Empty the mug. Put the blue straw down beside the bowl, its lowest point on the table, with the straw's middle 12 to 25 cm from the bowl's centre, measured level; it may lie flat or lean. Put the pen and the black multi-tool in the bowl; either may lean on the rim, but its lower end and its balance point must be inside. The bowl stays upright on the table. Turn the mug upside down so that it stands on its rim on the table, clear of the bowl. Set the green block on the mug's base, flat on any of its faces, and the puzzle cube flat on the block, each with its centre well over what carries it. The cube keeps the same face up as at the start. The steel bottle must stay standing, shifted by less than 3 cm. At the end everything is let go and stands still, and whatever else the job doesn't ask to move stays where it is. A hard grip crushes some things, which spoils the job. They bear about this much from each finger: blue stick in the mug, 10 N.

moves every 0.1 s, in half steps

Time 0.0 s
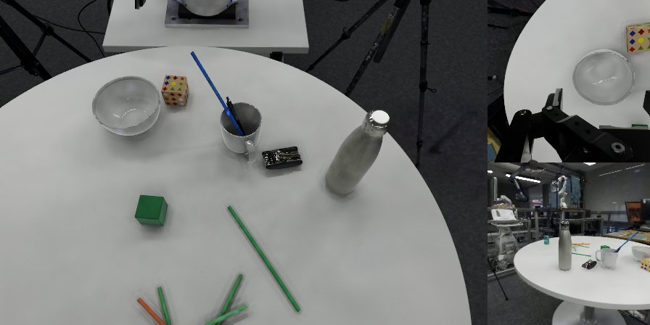C562 R443603393474597496593524472088e487505508

R505500494502496499500e497498495
R521500481505484497500e489492484
R541500461508470494500e479486466
R561502445513458491500e472480449
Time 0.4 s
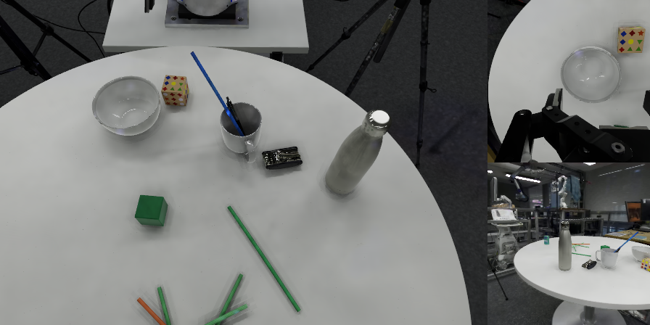C562 R449603388477597496597522489088e485503504

R577504436515448490500e468478434
R593508430516440489500e470480423
R602512433518438487500e477484418
R608514439517438486500e483488414
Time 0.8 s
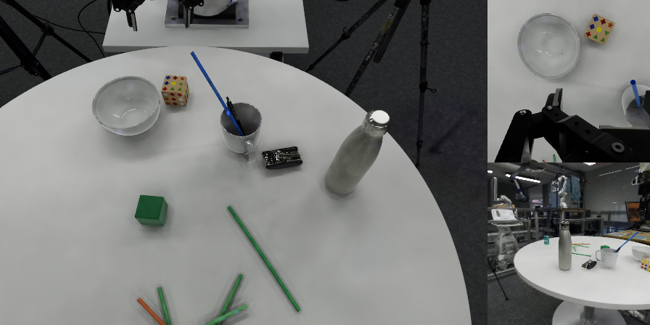C562 R466605376485599499594515529088e480500491

R609516443515438487500e491492418
R603516455514444488500e497498426
R590518464512454489500e504500436
R568514475509466491500e504502451
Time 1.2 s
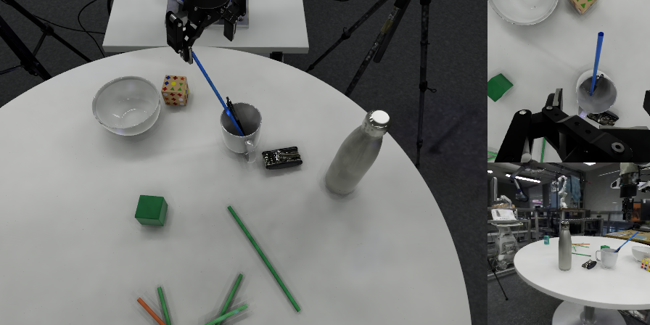C562 R490609365493600505573502569088e480499475

R538508485505480497500e503502473
R515500497502492499500e501500492
hold
hold
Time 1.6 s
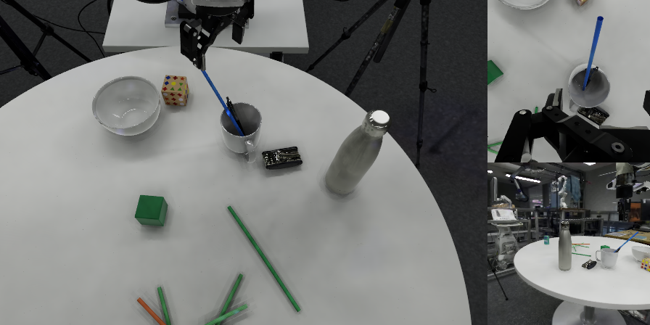C562 R493610364494600506568500573088e480499472

hold
hold
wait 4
R495516503506500505487
R490532510512500514487
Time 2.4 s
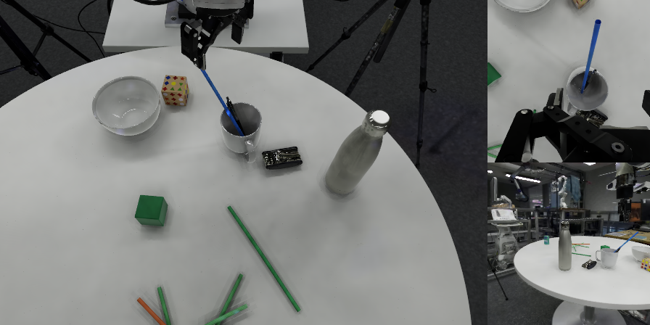C562 R492612366492599509568499573081e480500470

R482552510518500522468
R482558510522500524478
R479562512523500526460
R478562511523498526468
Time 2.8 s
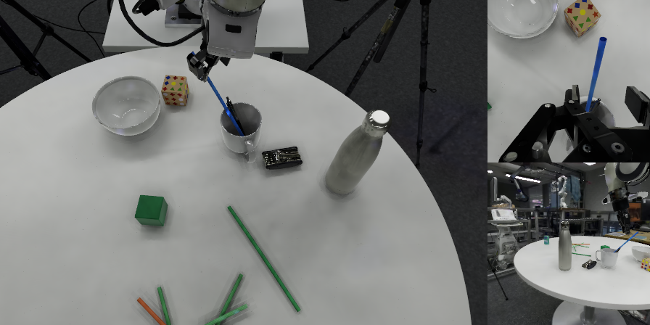C562 R488624369475594524568499573051e483502458

R487536506511498516478
R488532504506500508482
R484538511505500507492
R478558518505500507494
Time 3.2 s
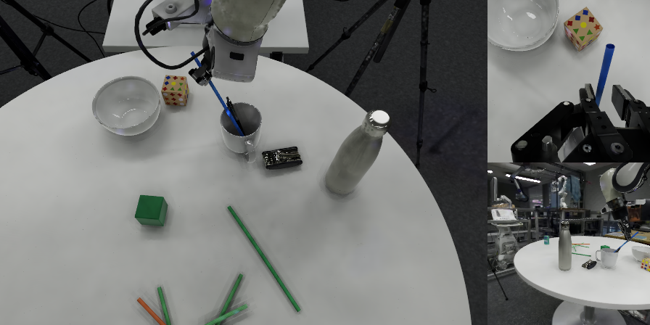C562 R486633372469590530568499574028e484504450

R481558508
R481544508
R481544511
R489540508
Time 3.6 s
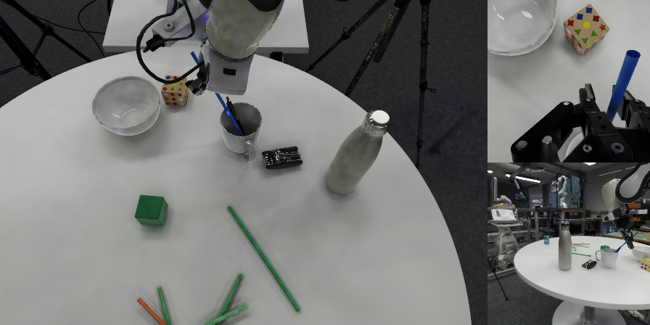C562 R482643375468590530568499574028e484506447

R491532504
R494512499498500501479
R496504498498500501479
R498502497498500501481
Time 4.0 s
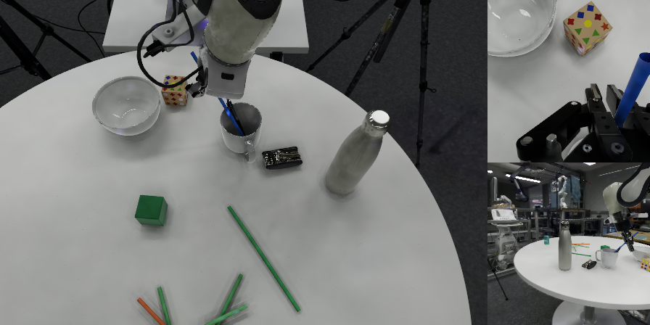C562 R482645375468590530568499574015e484506445

R498500497498500501491
hold
hold
hold
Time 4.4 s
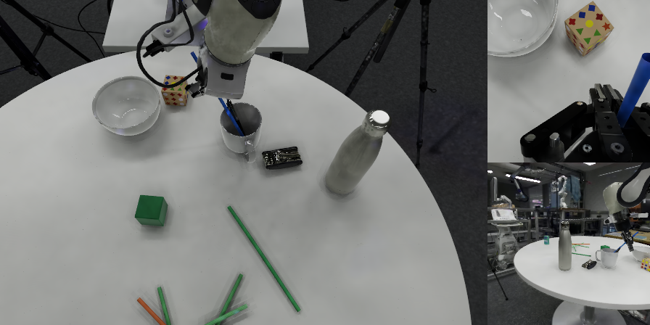C562 R481645375468590529568500574006e484506445

hold
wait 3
R502496499494500492494
R505490497488500486514
R506482498481500477500
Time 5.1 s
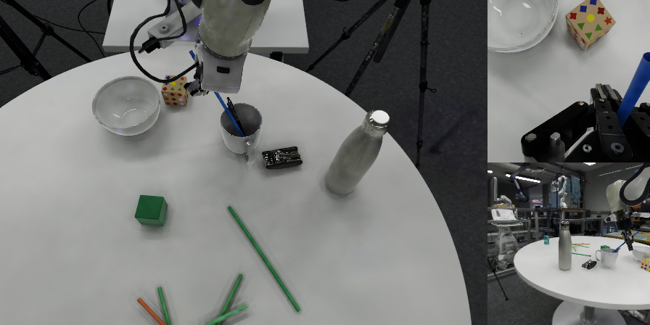C562 R482644374474594523568500574010e483505450

R509478496477500474500
R508470497476500473492
R504460499476500473486
R496428508485500482489
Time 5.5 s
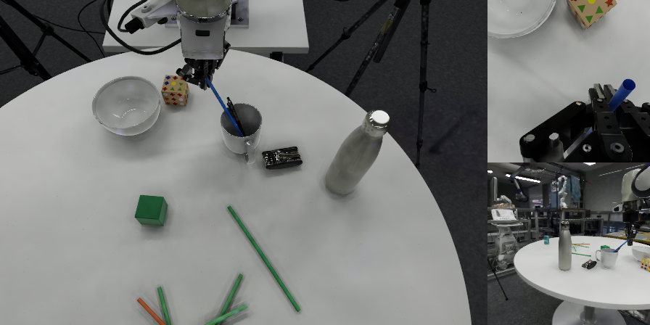C562 R483638373490599508568501573008e480501462

R485406518493500490500
R483392521
R483396521
R488444514
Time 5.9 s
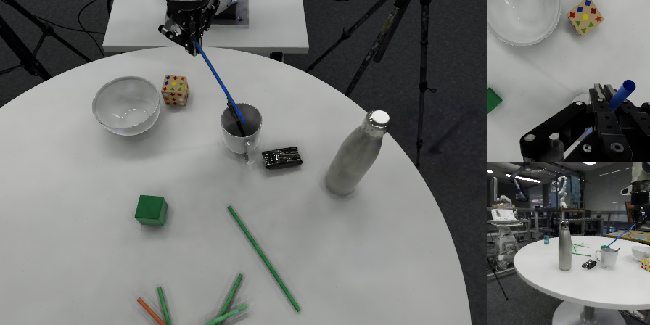C562 R480617376494600505568501573007e478499482

R497484502
R502512499
R500504497
R500496500
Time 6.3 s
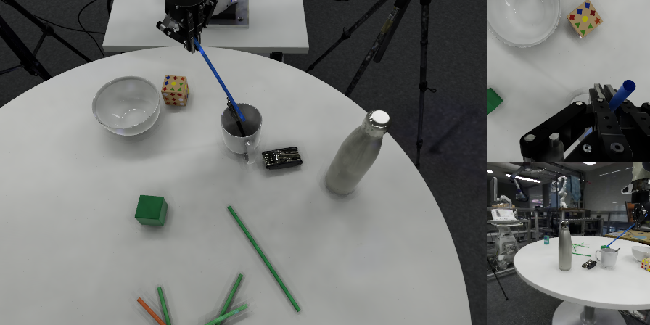C562 R479616377494600505568500573007e478499483

hold
hold
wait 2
R474496494
R447492491499500498500
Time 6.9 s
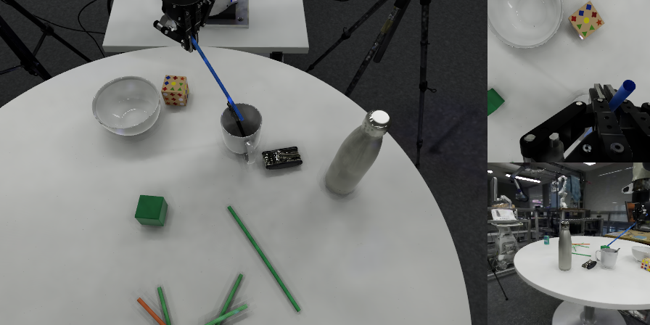C562 R476615376495600505568500573007e478499483

R428490487498502497500
R429492489496502498500
R432492487496502498500
R459496490
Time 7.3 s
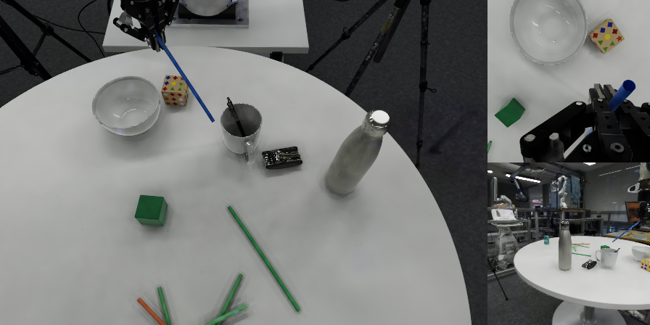C562 R462613374497600503569500572007e476499482

R457500491498502497500
R449502490495502496500
R425502487494504495500
R455504492
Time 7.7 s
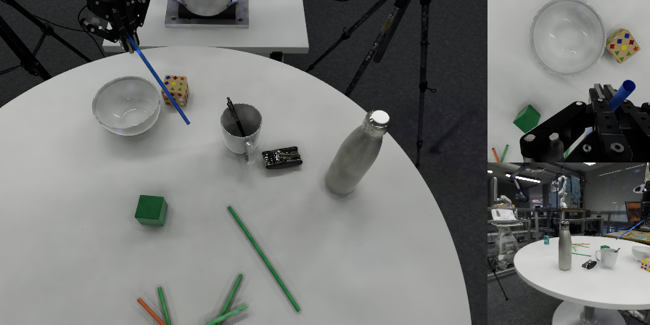C562 R450613373499600500571501571007e475499480

R465510488495502496500
R451514486491504494500
R423518488490506492500
R455512492494502495500
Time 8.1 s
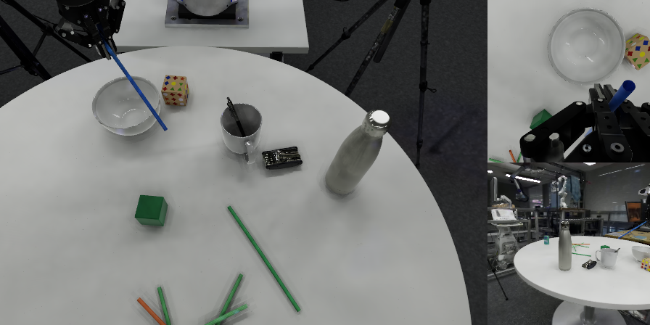C562 R439615371503600495573501568007e473499476

R469516487494502495500
R456524487490506492500
R428536487487508492500
R457522491492504496500
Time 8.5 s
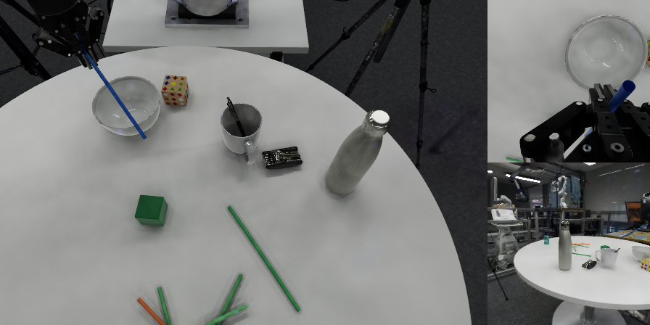C562 R429620369507599488576502565007e471500471

R470522489493504493500
R459528487489506491500
R431544489485508489500
R460528492491504494500
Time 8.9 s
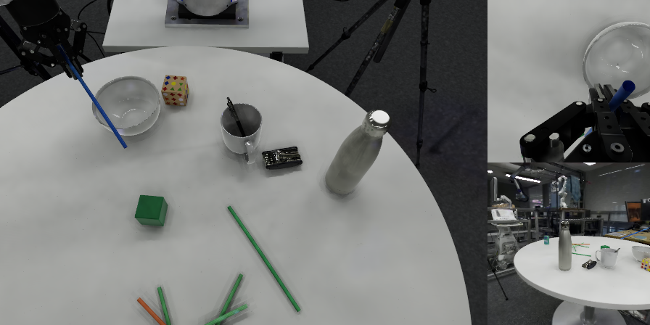C562 R420626367513597481579502562007e468501463

R469522487491504494500
R456528487489508491500
R434546490486508490500
R460530492491504494500
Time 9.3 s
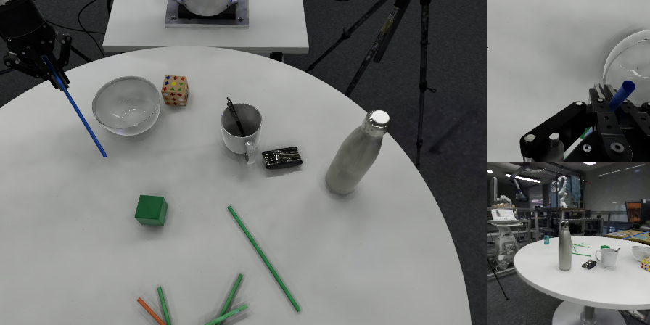C562 R411633366517595473582502558007e465504453

R471520486491504494500
R458524488489506491500
R438540492488508489500
R458530493493504493500
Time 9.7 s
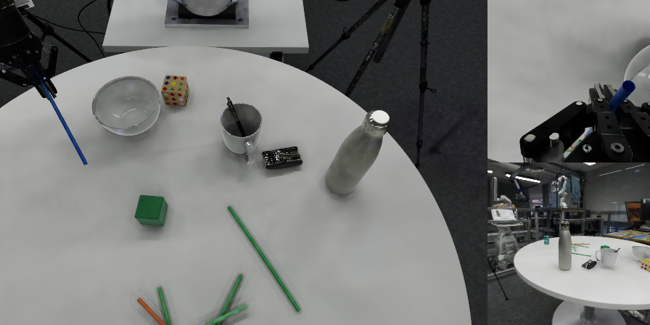C562 R402639364522591465584501554007e461508445

R475516488492504496500
R477514492494504495500
R469522497494504495500
R474520494495502496500
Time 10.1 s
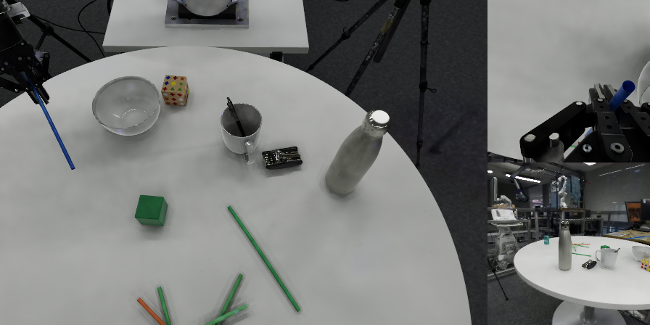C562 R397642363524589461586500552007e458511440

R484510492
R488510496497502500500
R484510499498504497500
R486510498
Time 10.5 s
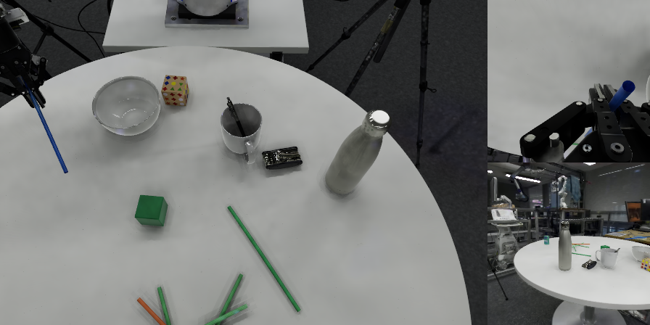C562 R394644362524588458586500550007e456513438

R486508498498502497500
R488508496
R493506500
R496504501
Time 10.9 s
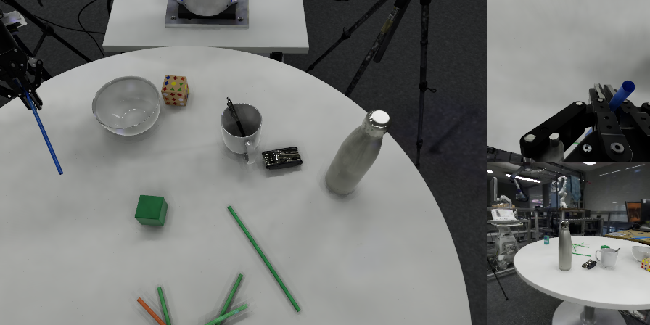C562 R392645362525587457587499550007e454515437

hold
hold
hold
R498526501
R498552501
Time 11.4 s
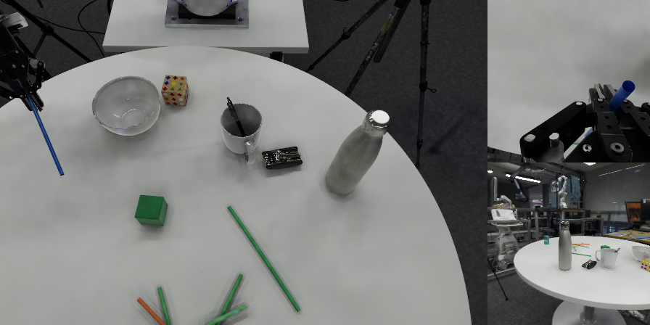C562 R392646362525587457587499550007e454515436

R499576498
R497576495
R497540495
R497532500
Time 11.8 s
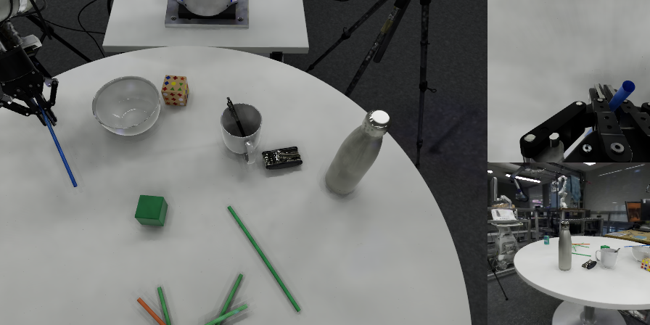C562 R392660362525587457587499550007e450523428

R499536498
R500546500
R498540497
R497510495498500501519
